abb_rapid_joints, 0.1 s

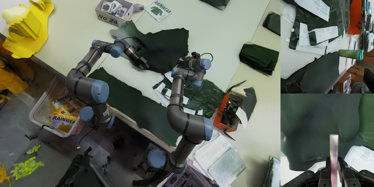R joints -75 -122 -79 -44 119 25, 752 -104 227, 23 56 -79, 1 -82 -58, 14. L joints -74 -103 -98 -96 38 31, 551 105 263, -5 -84 -54, -3 -54 84, 88. Camera 14 -164 1334, 29 17 -94, 52 -86 0
T_ROB_R: MoveAbsJ [-74.9,-121.8,-79.4,-43.5,118.9,25.1], vmax, fine, tool0;
T_ROB_R: g_MoveTo 13.7;
T_ROB_L: MoveAbsJ [-74.3,-102.8,-97.9,-96.0,37.9,31.4], vmax, fine, tool0;
T_ROB_L: g_MoveTo 87.6;

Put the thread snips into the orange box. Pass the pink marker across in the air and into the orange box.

T_ROB_R: MoveAbsJ [-81.7,-125.8,-72.3,-51.6,113.3,15.2], vmax, fine, tool0;
T_ROB_R: g_MoveTo 0.1;
T_ROB_L: g_MoveTo 87.5;
